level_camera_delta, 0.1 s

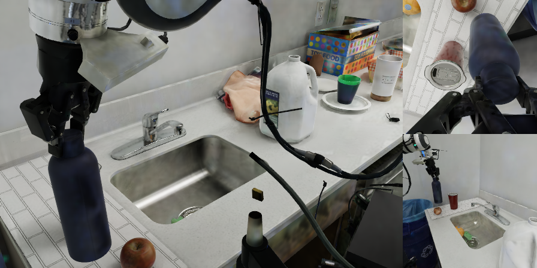R -198 263 465, -22 97 10, -39 0 -92, 42. Camera 550, 0 47 88, 100 0 0

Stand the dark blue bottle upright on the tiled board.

R475535502501494502460
